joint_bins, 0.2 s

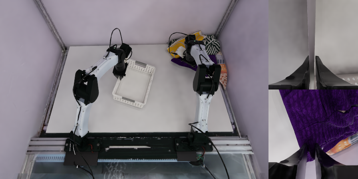R joints -2 133 117 -57 13 -54, 502 -385 79, 29 -24 -93, 72 -58 37, 9. L joints -28 128 114 -66 -8 -11, 403 109 92, 23 2 -97, -27 -96 -9, 5. Camera -182 -7 953, 50 2 -87, 0 -100 -3

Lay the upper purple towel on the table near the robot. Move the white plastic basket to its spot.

132 109 109 128 130 131 0 122 137 135 131 127 120 0
